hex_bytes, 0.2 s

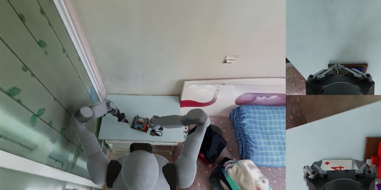R 101 1378 555, 8 96 26, -96 0 29, 89. L -168 1354 603, 51 84 -16, 29 0 96, 4. Camera 1396, -1 83 56, 100 2 0

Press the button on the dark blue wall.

7C880D69C7B88286DF002800800800800800800F7F
